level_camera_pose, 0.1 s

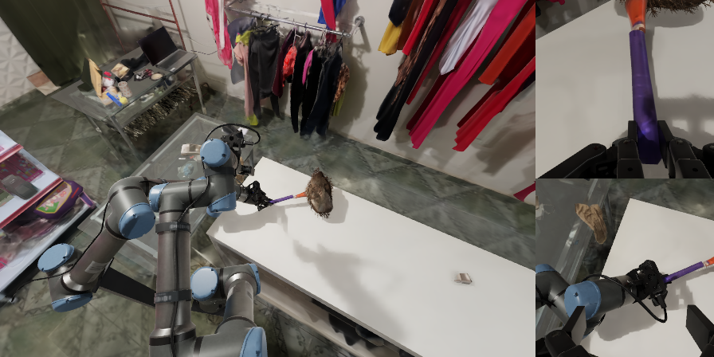R -120 737 562, 7 88 47, 98 2 -17, 88. L 13 1113 642, 77 63 13, 16 0 -99, 20. Camera 1163, 0 81 58, 100 0 0
R470684391507588547598502483088 L503778411577563513516500401020

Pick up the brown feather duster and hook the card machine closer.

L507778405576564511514500401000
